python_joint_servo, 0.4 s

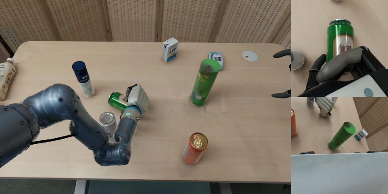R joints 14 -65 8 -91 -82 78 7, 398 -358 272, 37 73 -58, 89 -9 45, 104, tips -23 66 135, -33 160 136, -38 86 86, -49 82 73, -63 83 57. L joints -81 -126 5 -60 7 74 80, 434 83 38, 23 41 -88, 88 -47 1, 65, tips -2 83 130, 10 143 143, 18 81 83, 34 79 73, 50 85 61. Camera 2 0 704, 58 2 -81, 3 -100 0
right.servo_j([0.248, -1.126, 0.141, -1.591, -1.432, 1.359, 0.128])
right.gripper.move(0.104)
right.move_thumb(-0.023, 0.066, 0.135)
right.move_index(-0.033, 0.160, 0.136)
right.move_middle(-0.038, 0.086, 0.086)
right.move_ring(-0.049, 0.082, 0.073)
right.move_little(-0.063, 0.083, 0.057)
left.servo_j([-1.407, -2.194, 0.079, -1.044, 0.119, 1.293, 1.399])
left.gripper.move(0.065)
left.move_thumb(-0.002, 0.083, 0.130)
left.move_index(0.010, 0.143, 0.143)
left.move_middle(0.018, 0.081, 0.083)
left.move_ring(0.034, 0.079, 0.073)
left.move_little(0.050, 0.085, 0.061)

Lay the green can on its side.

left.servo_j([-1.407, -2.192, 0.075, -1.047, 0.116, 1.282, 1.400])
left.gripper.move(0.025)
left.move_index(0.010, 0.142, 0.143)
